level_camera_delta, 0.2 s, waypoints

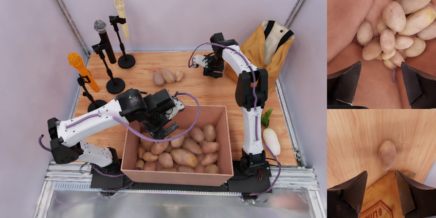R 236 871 699, -17 95 26, 6 -25 97, 60. L -66 727 304, 27 94 19, 55 1 -83, 81. Camera 947, -5 88 48, 100 5 0

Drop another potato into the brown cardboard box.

R495534522505502503499 L501500500500499500499
